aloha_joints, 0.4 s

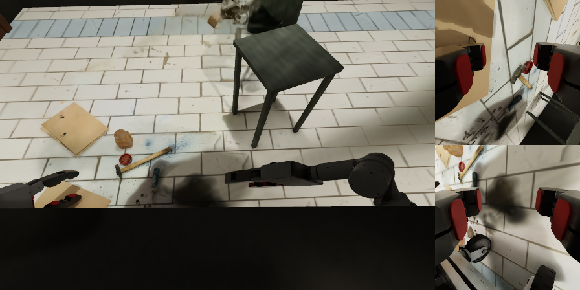R joints 99 -87 62 104 33 -79 -149, 427 -94 190, 21 61 -76, 8 -79 -61, 106. L joints -70 -48 76 -47 -119 56 7, 453 646 63, 64 -35 -68, 69 -13 72, 105. Torso joints 54. Base. Camera 136 -2 968, 51 0 -86, -1 -100 0
[-1.223, -0.844, 1.331, -0.820, -2.077, 0.986, 0.128, 0.99, 1.726, -1.523, 1.086, 1.820, 0.576, -1.382, -2.594, 1.00, 0.054, 0.000, 0.000, 0.000]

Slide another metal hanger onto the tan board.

[-1.100, -0.824, 1.307, -1.010, -2.078, 0.911, 0.027, 1.00, 1.726, -1.523, 1.086, 1.820, 0.576, -1.382, -2.594, 1.00, 0.054, 0.000, 0.000, -0.001]
